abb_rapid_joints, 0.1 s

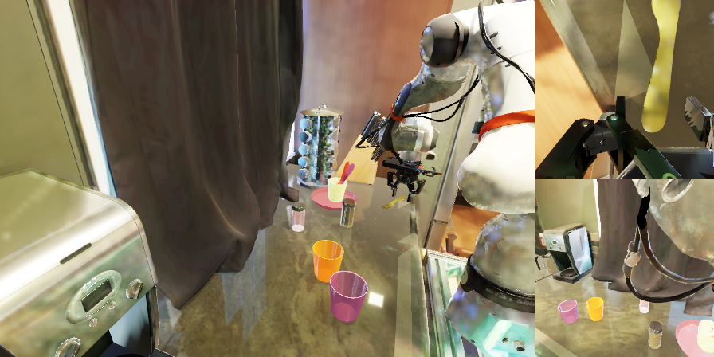R joints -61 31 -13 -118 14 148 30, 155 -569 10, -1 0 -100, 91 -42 -1, 60. Camera 235 544 502, 40 -83 -38, -90 -43 -1
MoveAbsJ [-61.3,31.4,-12.7,-117.9,14.4,148.2,30.2], vmax, fine, tool0;
g_MoveTo 59.6;

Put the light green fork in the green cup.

MoveAbsJ [-61.1,31.0,-12.8,-118.3,14.4,148.2,30.3], vmax, fine, tool0;
g_MoveTo 19.8;
